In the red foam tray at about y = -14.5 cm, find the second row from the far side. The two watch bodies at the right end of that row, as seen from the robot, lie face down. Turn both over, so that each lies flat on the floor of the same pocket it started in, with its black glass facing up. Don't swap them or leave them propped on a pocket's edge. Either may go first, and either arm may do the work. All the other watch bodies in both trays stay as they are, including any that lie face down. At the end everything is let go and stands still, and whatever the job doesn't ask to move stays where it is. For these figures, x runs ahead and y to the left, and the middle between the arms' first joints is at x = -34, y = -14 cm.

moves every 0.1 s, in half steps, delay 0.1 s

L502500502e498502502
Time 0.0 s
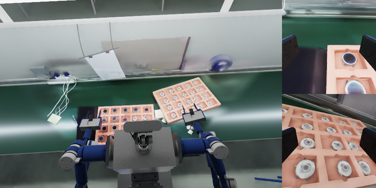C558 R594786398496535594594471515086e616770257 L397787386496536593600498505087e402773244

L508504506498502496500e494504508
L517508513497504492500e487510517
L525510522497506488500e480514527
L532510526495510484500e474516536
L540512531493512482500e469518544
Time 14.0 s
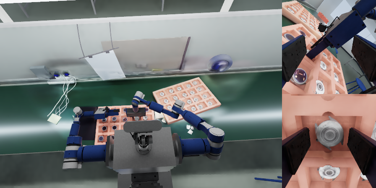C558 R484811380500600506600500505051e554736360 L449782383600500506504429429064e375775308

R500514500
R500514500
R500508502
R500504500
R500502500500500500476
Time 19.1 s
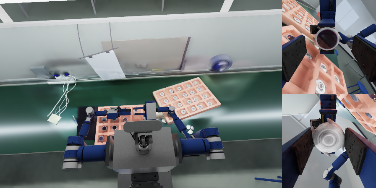C558 R479783384400501493506571430041e588779326 L473783384600500506504429429064e387779309

hold
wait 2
L508502501
L516504503
L518504503
L516504503
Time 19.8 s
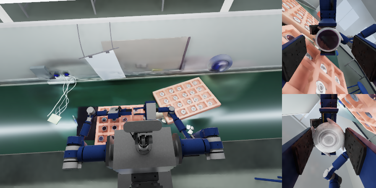C558 R479784384400501493505571429040e588779325 L475783384600500506504429430064e388779309

L516502503
L518500501
L518500501
L516500501
L510500501
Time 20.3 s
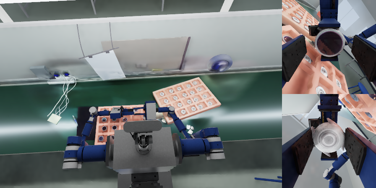C558 R479784384400501493505571429040e588779325 L479784384600500506504429429064e391780310

L506500500
L502500500500500500465
L500500500500500500465
L500500500500500500486
L500498500500500500488
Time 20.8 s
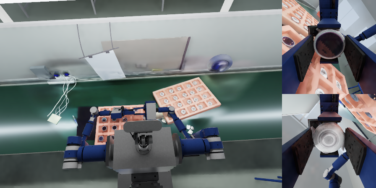C558 R479784384400501493505571429040e588779325 L480784384600500506504429430041e391780310

L500500500500500500488
L500500500500500500488
R498500500500500500521
R500500498500500500521
R500500500500500500510
hold
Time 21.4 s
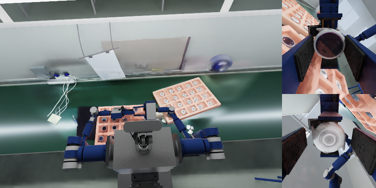C558 R479783384400500493505571429060e588779325 L480784384600500506504429430041e391780310

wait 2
R510500501 L496500500
R522500501 L492500499
R526502502 L492500499
R526502502 L490500499
R526500502 L498510496493494514490
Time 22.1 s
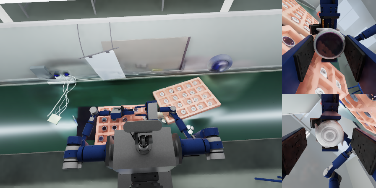C558 R482783384400500493505571430061e590779325 L480784384600500506504429430041e390780309

R526500502 L506520494488488527490
R526500502 L506526492488486531490
R526500502 L506526494486486533490
R526500502 L506526494486486533490
R524502502 L506524494488486531490
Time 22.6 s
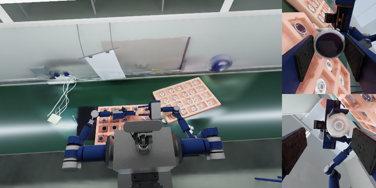C558 R489783385400500493505571430061e594780324 L481789383595526516530425441041e385780305

R526502502 L506524492488486531490
R526500502 L506524494488486531490
R526500502 L506524494488488533490
R524500502 L506522496488488533490
R524500502 L508518497488486531490
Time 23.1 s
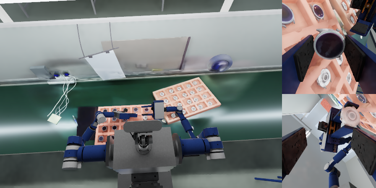C558 R496783385400500493505571430061e598780324 L482796381581555521558432456041e387780307

R524500502 L506518496490488529490
R516502501 L504510498495492518490
R514502501 L502506500493492516490
R516500501 L500506498491490519490
R516500501 L502502500493492520490
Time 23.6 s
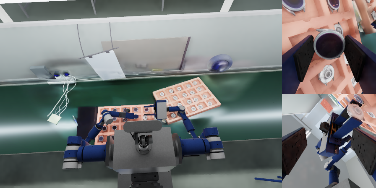C558 R501783386400500493505571430061e601779323 L483800380564573523576443469041e397780314

R512500501 L502504500490490525490
R510500501 L502506500488488529490
R508500501 L502504500488486531490
R508500501 L502504500486486531490
R508500501 L502502500486488531490
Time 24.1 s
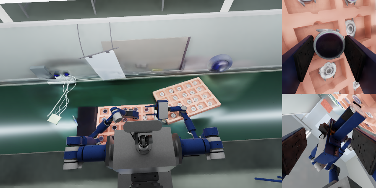C558 R504783386400500493505571430061e602779323 L484802379541589519591462484041e410775326

R508500501 L502504500486486531490e584472529
R508500501 L502504498488486531490e587472519
R508500501 L504502496486486529490
R508500501 L502504500486486531490
R508500501 L502504500486488531490
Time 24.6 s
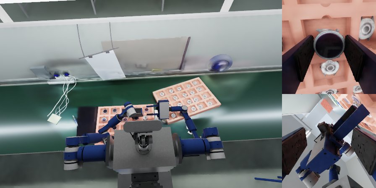C558 R506783386400500493505571430061e603779323 L483804379511599510599489500041e428767334

R508500501 L502504500493494518490
R508500501 L502504500e523500487
R508500501 L500506500e515508481
R508500501 L502508498
R508500501 L500508500
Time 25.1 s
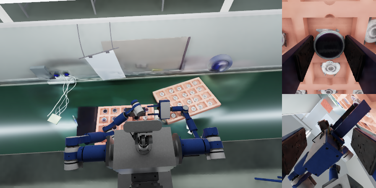C558 R508783386400500493505571430061e605779323 L484805379499600506600500504041e437763335

R508500501 L500508500
R508500501 L500504500
R508500501 Le513504487
R504500500 Le513504487
hold
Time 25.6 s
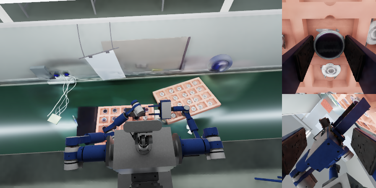C558 R510783386400500494505571430061e606779323 L484807379500600506600500504041e438764334

hold
hold
hold
hold
hold
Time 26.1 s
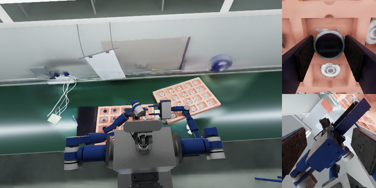C558 R510783386400500494505571430061e606779323 L484807379500600506600500504041e438764333

L500506504
L500510506
L500510506
L500512504
L500512502
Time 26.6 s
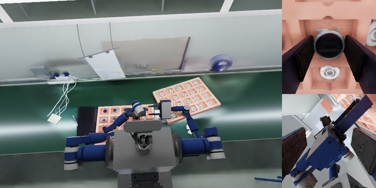C558 R510783386400500493505571430061e606779323 L484808380500600506600500504041e438764333

L500510500e509506487
L500508500e511506485
L500506500
L500506500
L500508500
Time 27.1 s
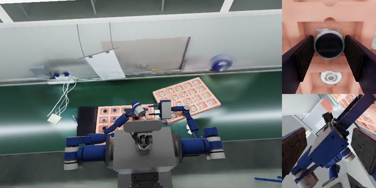C558 R510783386400500493505571430061e606779323 L484811380500600506600500504041e439765331

L500508500
L500508500
L500508502
L500506502e509502489
L500506500e511504487
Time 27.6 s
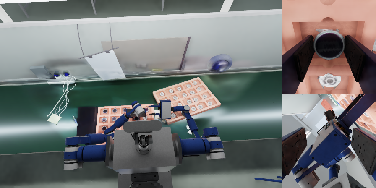C558 R510783386400500493505571430061e606779323 L484813381500600506600500504041e439765331

L502508498
L500508500
L500504500
hold
hold
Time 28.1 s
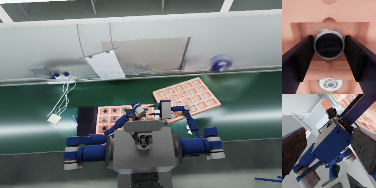C558 R510783386400500493505571430061e606779323 L484814381500600506600500505041e440766329

hold
L500500500500500500514
L500500500500500500512
hold
hold
hold
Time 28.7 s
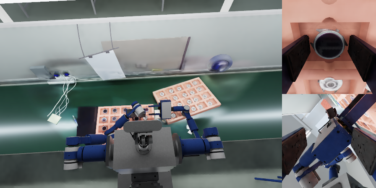C558 R510783386400500493505571430061e606779323 L484814381500600506600500505053e440766329

hold
L500490500
L500482498
R494512498505494486488 L500478498
R488522495512490471488 L500476500
R488522497516488467482 L500476500
R488524497516488467486 L500476500
